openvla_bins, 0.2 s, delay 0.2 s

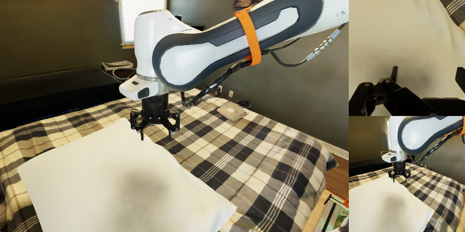R -58 72 540, -3 85 53, 100 3 2, 81. Camera 768, 5 -85 -52

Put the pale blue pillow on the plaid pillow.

135 125 129 128 128 129 234
